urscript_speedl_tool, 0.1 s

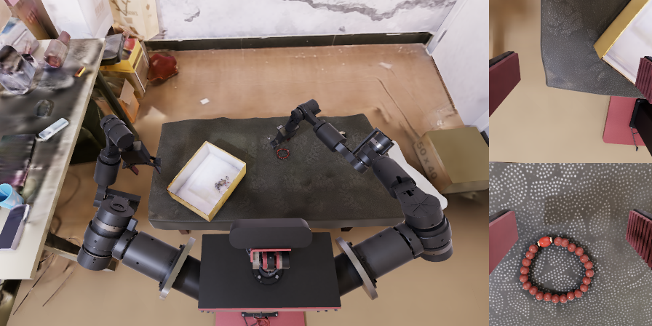R 162 1293 819, -9 97 24, 85 -5 53, 80. L -433 1082 548, 2 100 2, 100 -2 5, 86. Camera 1327, -2 88 48, 100 2 0

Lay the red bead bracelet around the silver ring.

speedl(in_tool([-0.118, -0.038, -0.043, 0.15, -0.44, -0.11]), a=5) # right
rq_move(11) # right
speedl(in_tool([0.000, 0.000, 0.000, 0.00, 0.00, 0.00]), a=5) # left
rq_move(0) # left
